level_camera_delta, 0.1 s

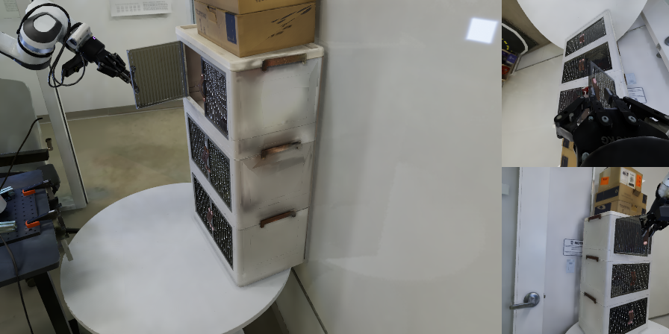R -407 438 1281, 76 65 -8, 10 0 99, 27. Camera 1125, 0 52 85, 100 0 0

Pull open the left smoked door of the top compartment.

R491497501500498500501
